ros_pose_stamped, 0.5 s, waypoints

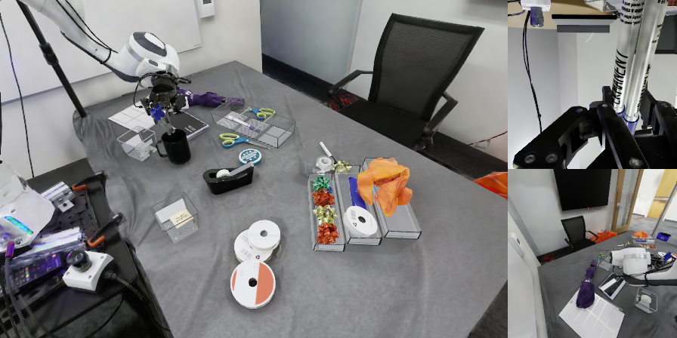R 422 1 219, -46 -87 -18, 88 -47 1, 31. Camera 268 -724 632, 39 62 -68, 82 -57 -6
pose: {position: {x: 0.4217, y: 0.0008, z: 0.2187}, orientation: {x: 0.659, y: 0.396, z: -0.546, w: 0.332}}
gripper: {position: 0.0305}

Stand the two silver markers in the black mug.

pose: {position: {x: 0.4257, y: 0.0136, z: 0.1916}, orientation: {x: 0.673, y: 0.391, z: -0.543, w: 0.313}}
gripper: {position: 0.0003}
